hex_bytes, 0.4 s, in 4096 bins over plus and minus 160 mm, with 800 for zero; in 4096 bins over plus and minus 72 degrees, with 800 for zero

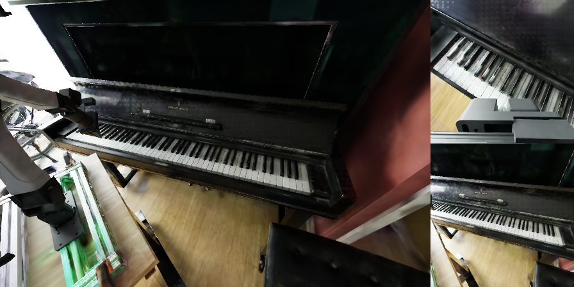R -599 491 586, -11 86 51, 97 -1 23, 0. Camera 537, -3 69 72, 100 4 0

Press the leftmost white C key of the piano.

7CF71B95C8237B57C3FFF
